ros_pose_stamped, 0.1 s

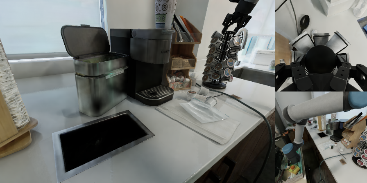R 661 -444 334, 38 -17 -91, -42 -91 0, 62. Camera 271 471 320, 74 -53 -41, -57 -82 4
pose: {position: {x: 0.6605, y: -0.4443, z: 0.3337}, orientation: {x: 0.955, y: -0.209, z: 0.206, w: 0.044}}
gripper: {position: 0.0621}

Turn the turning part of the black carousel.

pose: {position: {x: 0.6598, y: -0.4568, z: 0.3386}, orientation: {x: 0.952, y: -0.216, z: 0.210, w: 0.046}}
gripper: {position: 0.0218}
